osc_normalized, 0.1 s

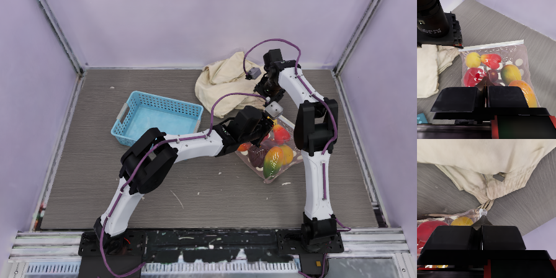R 512 -239 52, 31 7 -95, 68 -71 17, 0. L 350 -192 107, 52 -72 -46, -81 -58 -1, 0. Camera -181 16 943, 52 -1 -86, -1 -100 0

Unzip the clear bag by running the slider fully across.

[0.000, 0.000, 0.000, 0.000, 0.000, 0.000, 1.00, -0.002, 0.001, 0.003, 0.003, 0.006, 0.004, 1.00]
